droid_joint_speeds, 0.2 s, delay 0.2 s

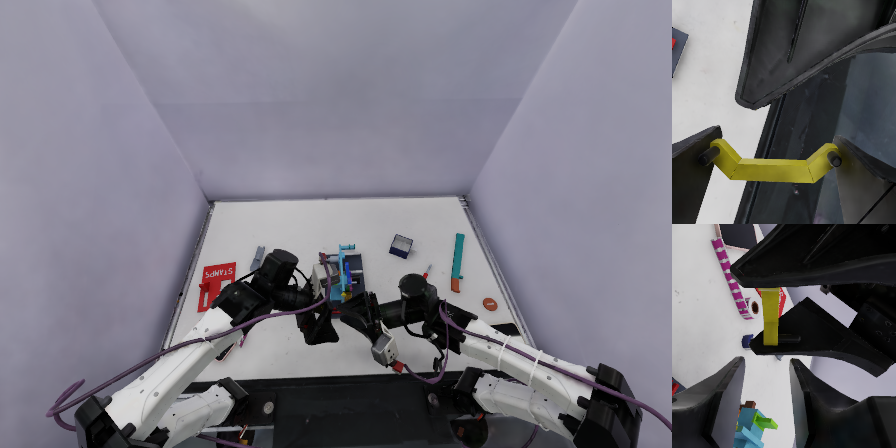R joints 45 64 39 3 -50 -81, 165 16 238, -12 96 -23, 40 26 88, 34. L joints -37 68 61 -41 46 6, 150 47 236, -5 -85 -53, -86 -23 45, 84. Camera -55 41 878, 62 -2 -79, -4 -100 0

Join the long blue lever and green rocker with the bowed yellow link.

[-0.37, -0.22, 0.09, -0.54, 0.10, 0.26, 0.64, 0.00, 0.00, 0.00, 0.00, 0.00, 0.00, 0.24]
